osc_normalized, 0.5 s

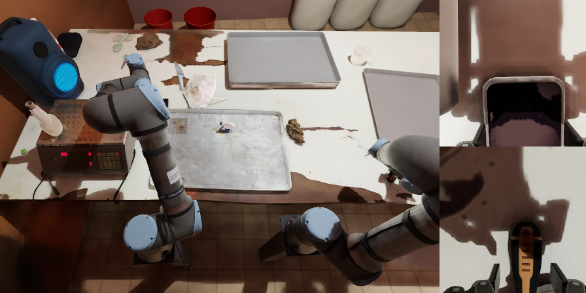R 242 -789 39, 21 -17 -96, 61 80 0, 56. L 726 388 5, 0 0 -100, 100 3 0, 77. Camera -147 48 1024, 50 -3 -87, -5 -100 0

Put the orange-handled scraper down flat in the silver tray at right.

[0.007, -0.003, -0.024, 0.000, 0.000, 0.000, -0.27, 0.000, 0.000, 0.000, 0.000, 0.000, 0.000, 0.15]
